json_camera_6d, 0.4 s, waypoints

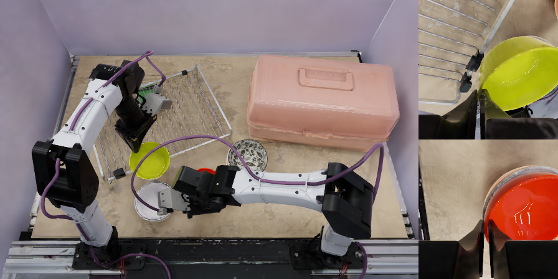R -10 181 914, -30 34 89, -14 -94 31, 4. L -205 21 913, 18 55 81, 76 45 -47, 5. Camera 966, -2 -48 -88
{"right": {"position": [-0.010, 0.181, 0.914], "rotation": [-0.942, 0.031, -0.333, -0.140, -0.941, 0.309], "gripper": 0.004}, "left": {"position": [-0.205, 0.021, 0.913], "rotation": [0.627, -0.702, 0.338, 0.758, 0.450, -0.472], "gripper": 0.005}}

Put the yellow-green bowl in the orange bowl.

{"right": {"position": [-0.010, 0.182, 0.917], "rotation": [-0.945, 0.031, -0.326, -0.138, -0.940, 0.312], "gripper": 0.028}, "left": {"position": [-0.204, 0.021, 0.914], "rotation": [0.618, -0.709, 0.340, 0.763, 0.437, -0.476], "gripper": 0.000}}
